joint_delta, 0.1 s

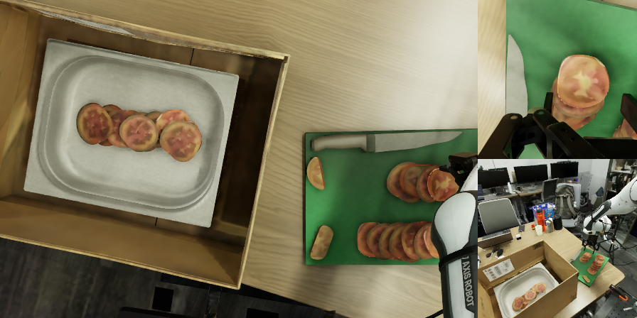R joints -42 38 14 -110 6 138 -147, 523 -235 66, -4 28 -96, -93 -35 -7, 68. Camera 670 83 1256, -13 4 -99, 15 -99 -6

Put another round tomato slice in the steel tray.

R504500498502502497500501
